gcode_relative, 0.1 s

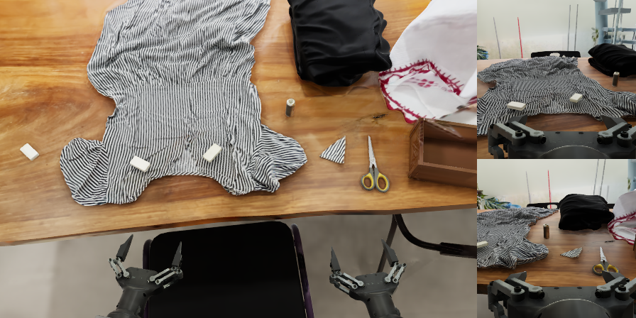R 420 -211 107, 95 15 -29, 15 -99 0, 103. L 424 203 120, 95 -16 -25, -16 -99 1, 103. Camera 143 -7 966, 48 4 -87, 2 -100 -4

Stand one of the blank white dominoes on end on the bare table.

T2 G91 G1 X10.4 Y-2.1 Z-2.4 A-0.3 B0.7 C-0.4 S95.6
